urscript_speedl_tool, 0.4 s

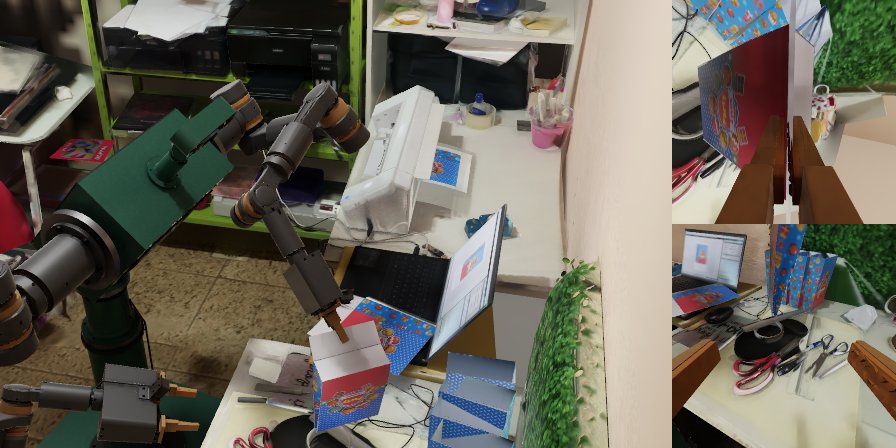R -250 1081 986, 94 31 16, 18 -5 -98, 72. L 10 994 1075, 50 67 -56, 22 -72 -66, 1. Base. Camera 1283, 0 58 82, 100 0 0

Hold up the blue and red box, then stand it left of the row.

speedl(in_tool([-0.027, 0.013, 0.061, 0.09, 0.03, -0.08]), a=5) # right
rq_move(0) # right
speedl(in_tool([-0.001, 0.000, 0.000, 0.00, 0.00, 0.00]), a=5) # left
rq_move(255) # left
set_base([0.000, 0.000, -0.002])
